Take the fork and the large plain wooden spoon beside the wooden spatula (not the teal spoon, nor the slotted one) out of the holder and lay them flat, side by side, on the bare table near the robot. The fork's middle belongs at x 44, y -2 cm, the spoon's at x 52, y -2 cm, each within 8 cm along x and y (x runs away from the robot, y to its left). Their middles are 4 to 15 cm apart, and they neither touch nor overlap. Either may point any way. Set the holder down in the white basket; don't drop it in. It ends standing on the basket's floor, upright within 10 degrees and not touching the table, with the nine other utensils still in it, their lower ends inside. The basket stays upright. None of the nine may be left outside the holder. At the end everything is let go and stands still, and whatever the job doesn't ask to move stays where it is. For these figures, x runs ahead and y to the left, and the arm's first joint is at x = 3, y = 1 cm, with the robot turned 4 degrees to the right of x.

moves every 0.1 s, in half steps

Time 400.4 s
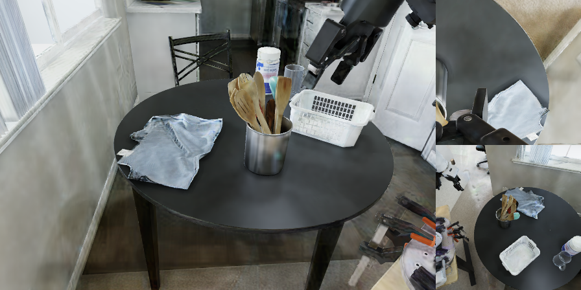C534 R546548371472596508425484436088e666454312

R502508524504498501460
R505516548506496502460
R506524576509494503460
R508528598511490504462
R509532609512490502472
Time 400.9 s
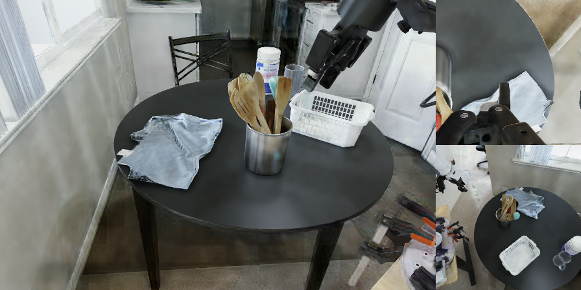C534 R547551380470595511427484434052e664453314

R507524583510490501481
R505526582510490501491
R503526584512490502500
R505528597514488503500
R506526580512490502500
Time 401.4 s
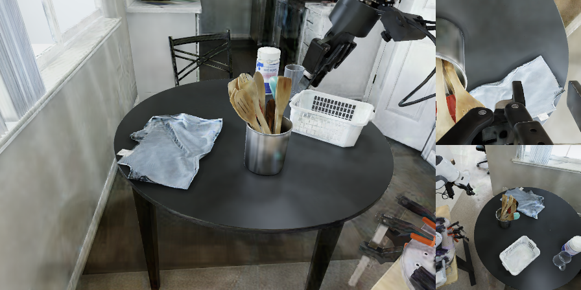C534 R548555394467593515430486430038e657450320

R505530584512490502500
R502532587512490502500
R502534598514488503500
R502528581513490500500
R497530583513490500500
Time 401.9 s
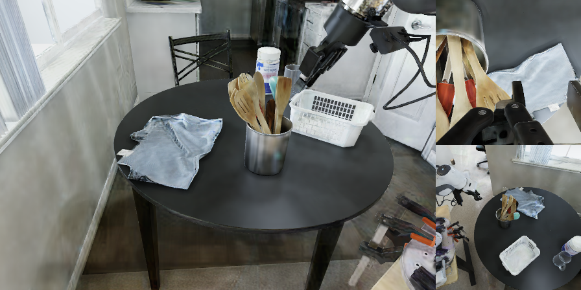C534 R550561408464591519433489427038e650447329

R490530585512488502500
R490534596514488503500
R488530578509490503500
R484536577509490503500
R477540579509490503500
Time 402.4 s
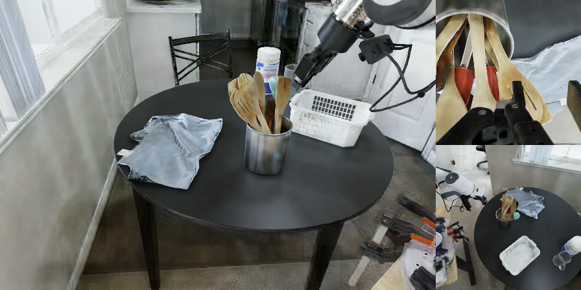C534 R550567421462590523437492423038e641447340

R476544587511488504500
R478538575511490504500
R476542574512490502500
R475540572512490502500
R474538569515492501500
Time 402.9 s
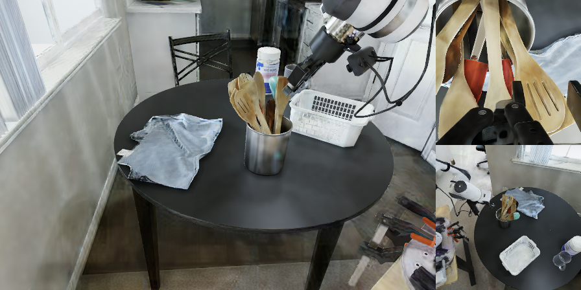C534 R548575432458587524440493420038e629448349

R477534568515492501500
R477530560513492500500
R480524552511494499500
R482518545508494501500
R485514537506496500500
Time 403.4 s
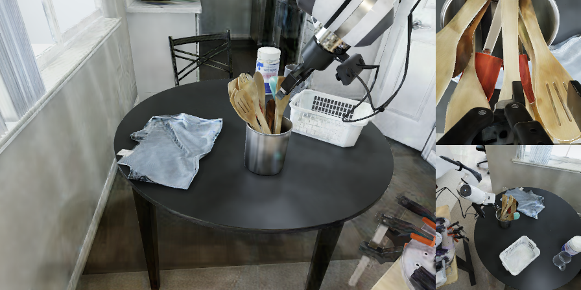C534 R546581439457586527442497418038e618452354

R488510534506496502500
R489510532506496502500
R490508530505496504500
R488508528503496503500
R488504523
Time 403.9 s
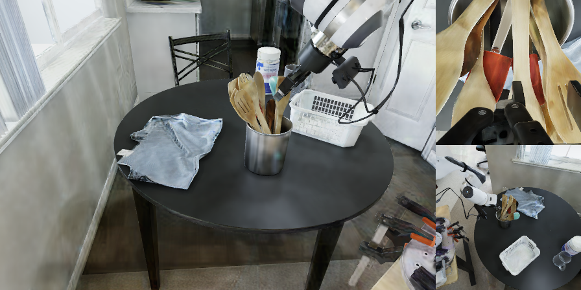C534 R545583442457586529443499418038e615454356

R490500518
R489498513
R490496511
R492496510
R492496510
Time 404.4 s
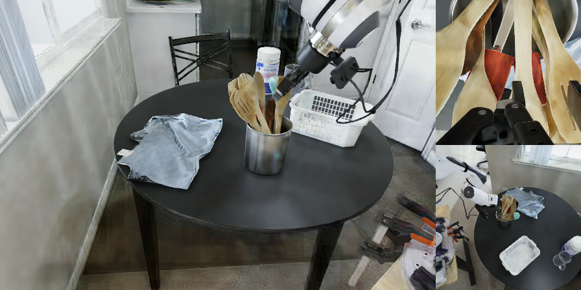C534 R545583443457585529443499418038e614454356

R495496509
R496498507
hold
hold
hold
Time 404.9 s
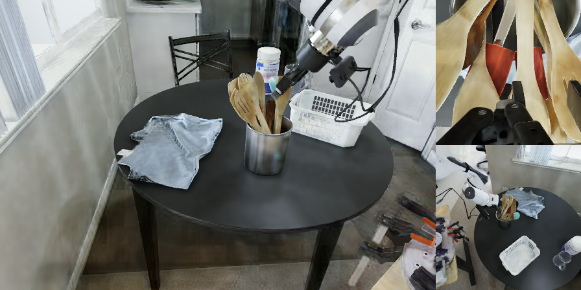C534 R544583444455585529444499417038e613454357

hold
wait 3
R495518509
R490536518
R481560530
R476580540
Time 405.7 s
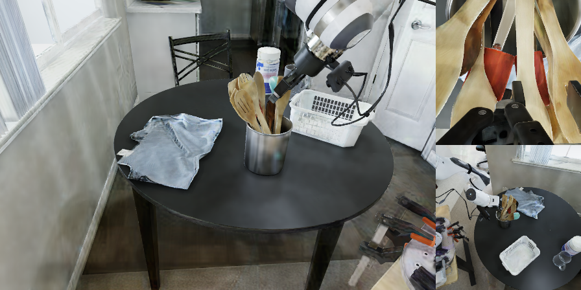C534 R543587446455584529444498417038e610457359

R479566537
R478570539502500494500
R474572540
R470562532
R470556526
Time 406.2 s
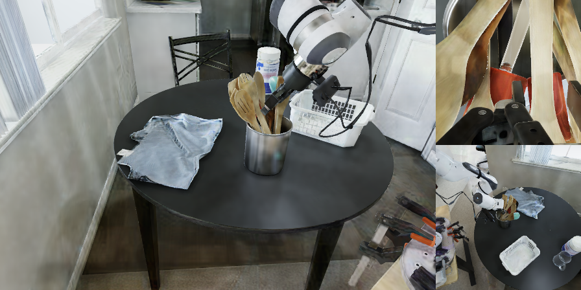C534 R539599451456585529444499417038e599465365

R476542519
R481532517
R487520513
R490512509
R493506508
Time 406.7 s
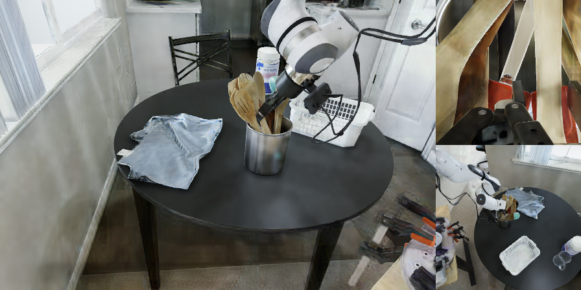C534 R536605453457585529444500417038e594470367

R496504505
R499502504502498501462
R499500502502498501462
R501500503502498501465
R501498503500500500474
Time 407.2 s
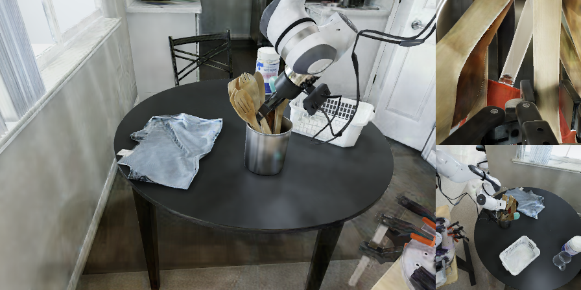C534 R535606453456585529444500417026e594470367

R501498503500500500475
R501498503500500500475
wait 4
R496476505
R492456510
R489424513
R487398514
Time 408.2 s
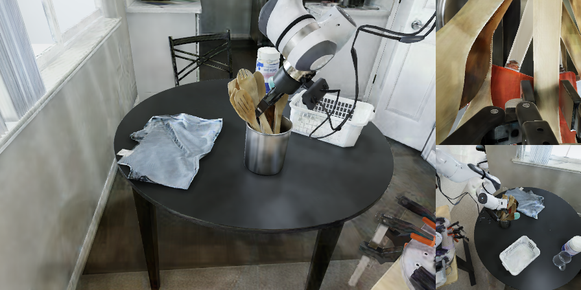C534 R534601456456585529446501416026e595469367

R488376511
R495366502
R502364494497506501490
R505366485497506501490
R507390475496504501490
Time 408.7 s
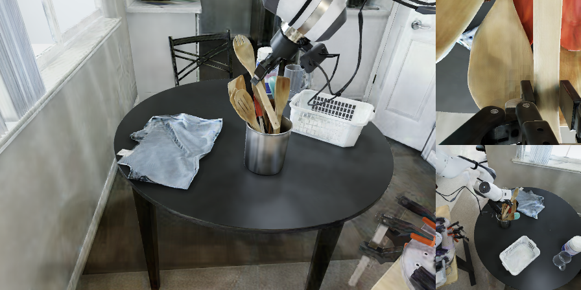C534 R530578462456584531446503416025e604461363

R505412468493504502490
R508448465493504502490
R507474467494504500490
R507492468494502500490
R505498472
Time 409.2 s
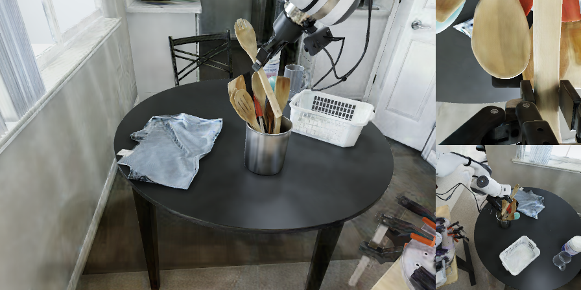C534 R531570461456585531445502416025e609457359

R503498473
R502496475
R501494479
R501494484
R503494491
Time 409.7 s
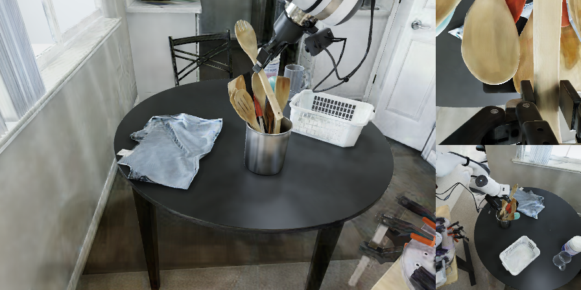C534 R531570458456585529445500417025e611456358

R503498497
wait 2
R499502504
R499502504
R499502504
R499502504
R497502503
R497502503
R497502503
R514502490502494494490
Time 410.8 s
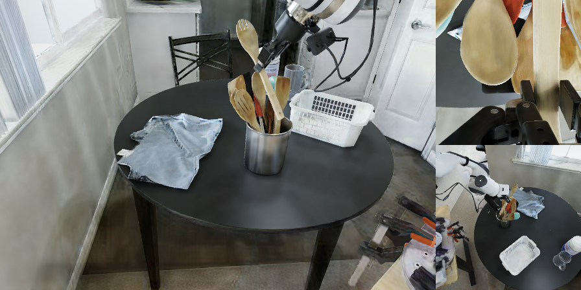C534 R532569458456585529445500417025e612455357

R529504476502486488490
R551506456500480481490
R568502437499476478490
R565496434498478482490
R568496424497474484490
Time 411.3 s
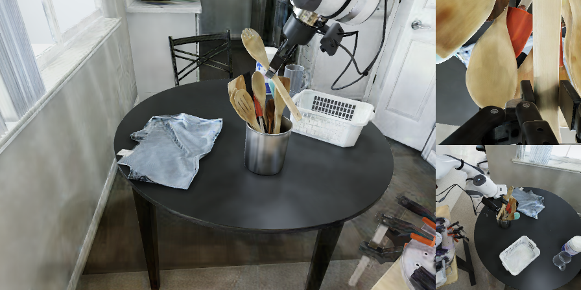C534 R540572452465590525457508410026e617453356

R570498420496472482490
R561498428497476484490
R561504428498474482490
R561510426498472480490
R551508437497476484490
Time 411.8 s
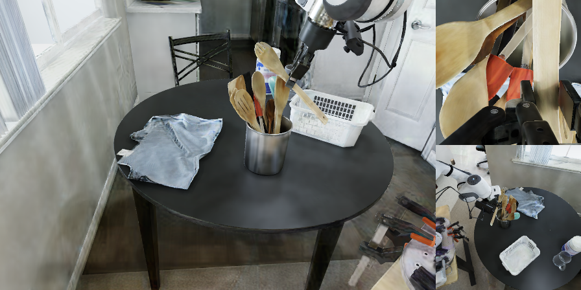C534 R552575441475595519476513404026e628449353

R554514440498474482490
R558520442498472480490
R547516455499478485490
R548524453498476482490
R549532449499472478490
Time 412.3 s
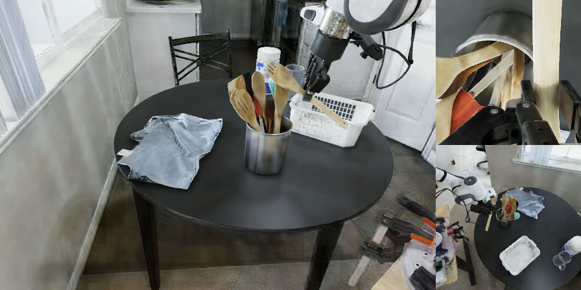C534 R562580432486598515495514401026e633448352

R539524461500476483490
R539534461500474481490
R539544461501470479490
R532536469500476483490
R531550471500472481490
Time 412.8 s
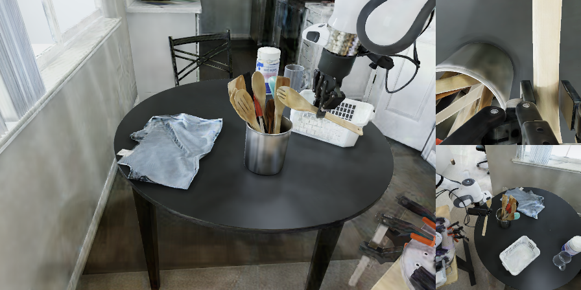C534 R569588424497599513512513402025e633448352

R532562475500470477490
R527556482501472479490
R525568483501470479490
R524576487501468477490
R518574491500470481490
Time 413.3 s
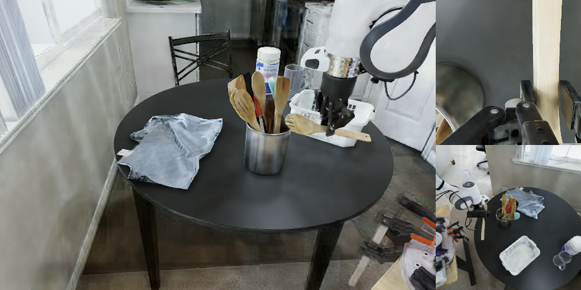C534 R576599419510599513530509405025e626450354

R513582492502470482490
R511590493503468480490
R508586496502470482490
R506590496501468479490
R503594497501468479490
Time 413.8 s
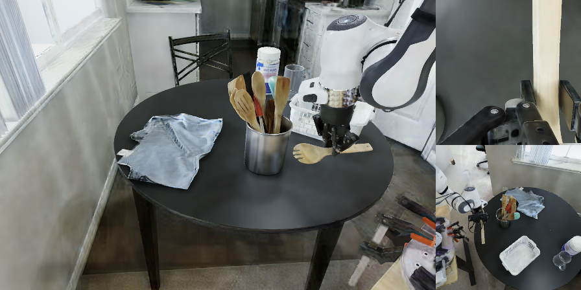C534 R581613415522596515547503412025e612456358

R498588499502470482490
R499592497503468480490
R499598496503468480490
R499594497502470482490
R496592501503478486490
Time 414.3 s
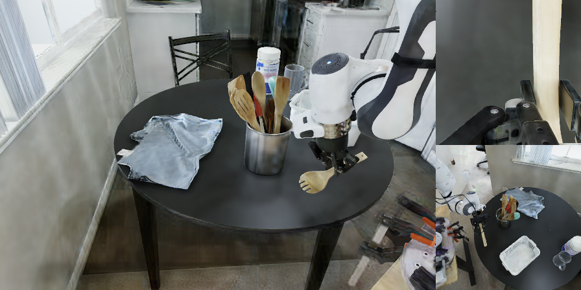C534 R585628412532593519563494422025e596465360

R492586504503484491490
R489578507504488495490
R485568506503492497490
R484552503503494499490
R482544502
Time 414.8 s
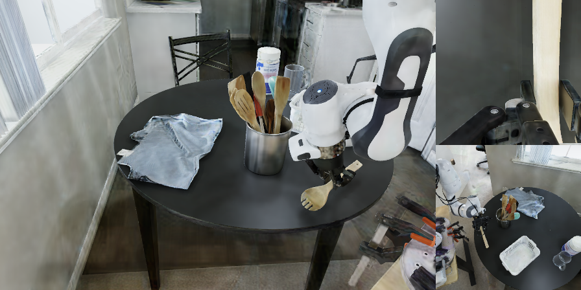C534 R586639412537590522567490427025e585476361

R480538502
R480534502
R483532500502500505490
R483532500502500505490
R484532499502502505490
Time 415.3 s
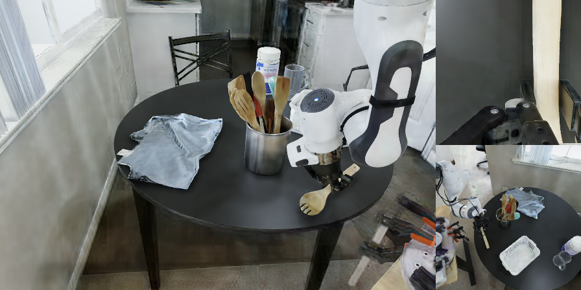C534 R586643413537590523568490427025e581480361

R484530499
R482524498
R482520498
R482514498500500506490
R482512498500500506490
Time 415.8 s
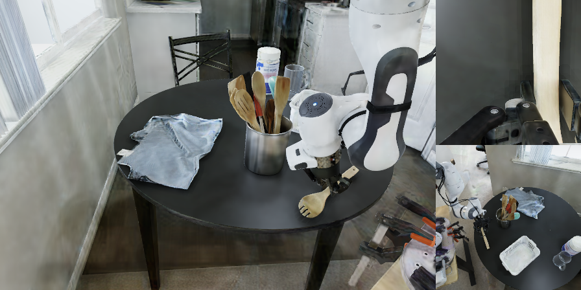C534 R586646413537590523568491427025e580482361

R484510497500500506490
R484510497
R488510498
R492508497
R496506499
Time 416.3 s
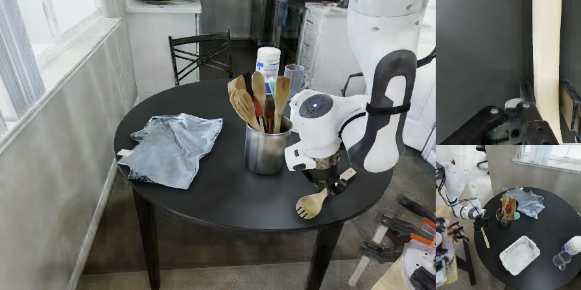C534 R584647413535591523568492427025e579483361

hold
hold
hold
hold
hold
R500496500500500500519
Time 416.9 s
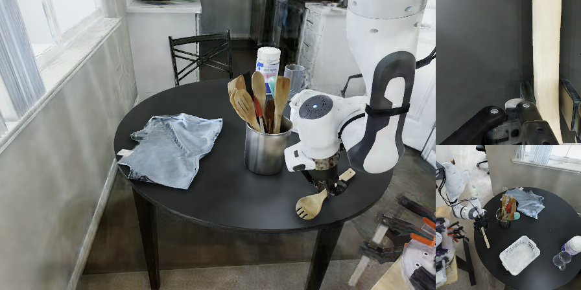C534 R584647413535591523568493427025e579483361

R500496500500500500519
R500494500500500500519
R500494500500500500511
R499468502
R499442502500502500500
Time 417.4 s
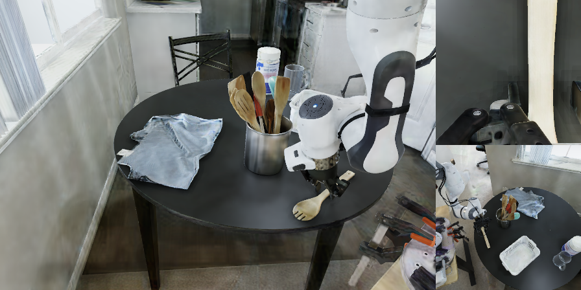C534 R583647413534591523568493427044e580482361

R496400507502510507536
R494364511502518511536
R492346512504528518533
R490340509504534525525
R490344505503540528516
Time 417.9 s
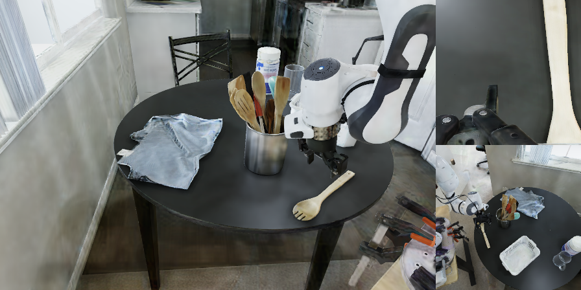C534 R578627419527593525559504419077e593467360

R493352502502542530507
R491360501502542532500
R489364501502542532500
R484372503502542532500
R480378508502544532500
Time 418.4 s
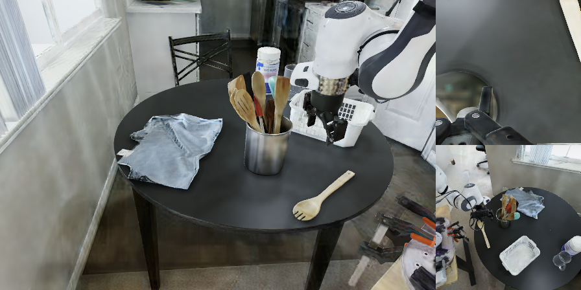C534 R573603426513596525535519408081e616453356

R474388514500542532500
R470396519500542532500
R465406528500542530500
R460412537502542530500
R453420545502542530500
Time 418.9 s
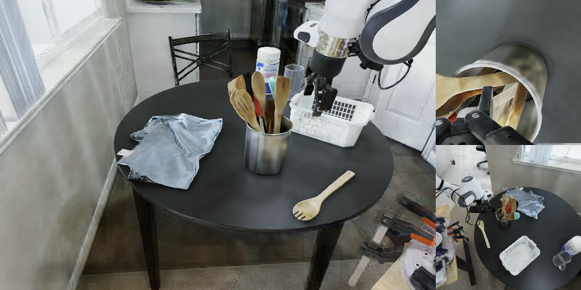C534 R565585433498596527505527404081e630449353

R446426551503542528500
R443436554503540528500
R440444558504536527500
R450462546503528522500
R447470549504528520500
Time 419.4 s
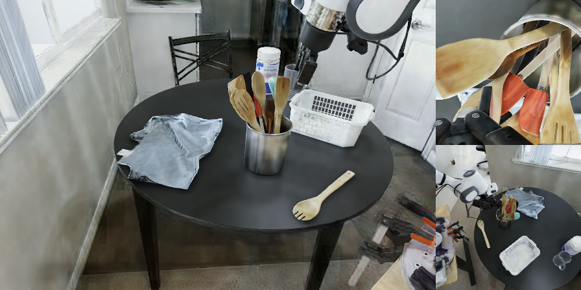C534 R555572444488594532478529407081e631449353

R443478554504528520500
R444484553502526518500
R446488553503524516500
R451492549504520514500
R458496543502518513500
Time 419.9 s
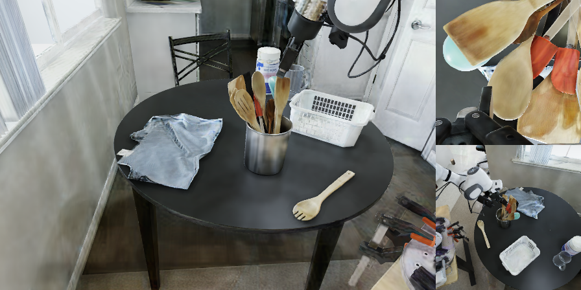C534 R546567452482591537461528412081e625450355

R464498536502516511500
R469498529501512509500
R476502521500510506500
R479502518501508504500
R481502517501506504500
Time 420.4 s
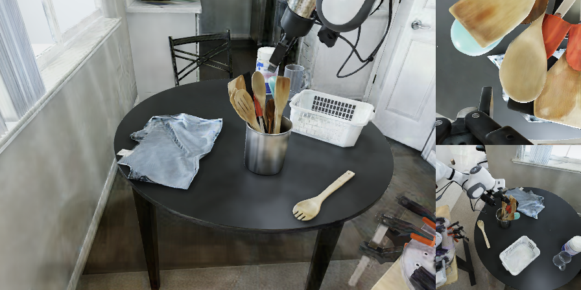C534 R542566457480590540454527416081e621452356

R481502517501506504500
R480502516501506504500
R480502516501508504500
R483504513499506504500
R487506508
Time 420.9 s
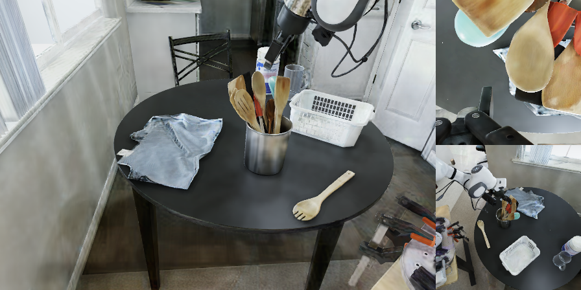C534 R540565459479589541450526418081e619452356

R490506505
R492506504
R493506502
R494506500
R494506500
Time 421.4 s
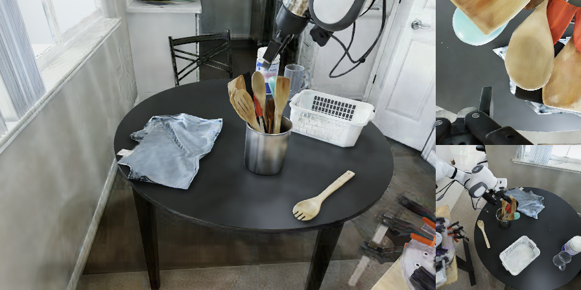C534 R539565460479589541448525418081e618453357

R497506501
hold
hold
hold
hold
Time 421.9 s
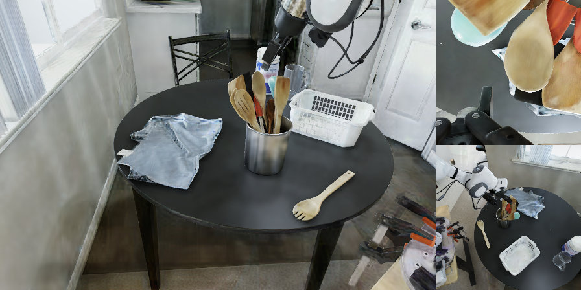C534 R539566460479589541449526418081e617453357

hold
hold
hold
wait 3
R495520509499498502500
R491540520497496501500
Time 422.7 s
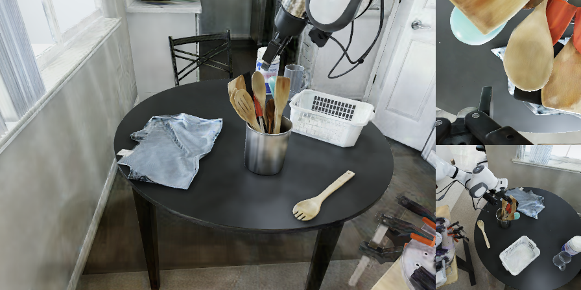C534 R539566460478589540449525417081e616454358

R486566533496492501500
R484586545496492499500
R482580547497492497500
R479580548499494497500
R475578547
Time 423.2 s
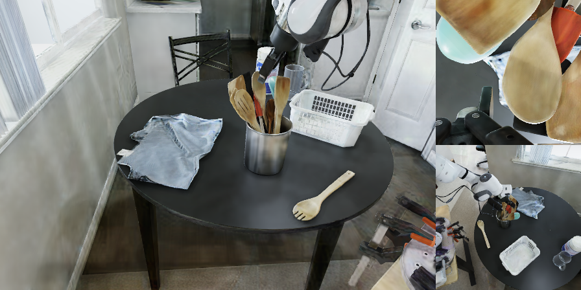C534 R537579465477590536453522414081e609459365

R476566538
R478556533
R481540525
R485526520
R488516515
